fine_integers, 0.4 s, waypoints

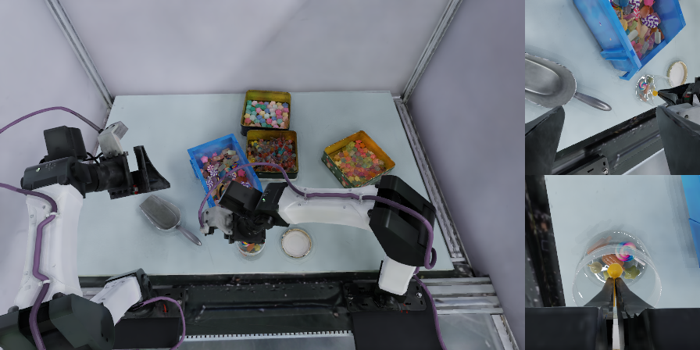R 147 42 67, 1 39 -92, 100 1 1, 1. L 232 267 224, 55 -50 -67, -15 -85 50, 84. Camera -142 16 859, 53 -2 -85, -3 -100 1
14709,4213,6656,-19914,-20119,-4195,130,23226,26726,22406,24596,158,7991,8411

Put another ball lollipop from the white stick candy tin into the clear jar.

14709,4213,6056,-19977,-20004,-3967,1196,23202,26672,22471,24655,33,7918,8424
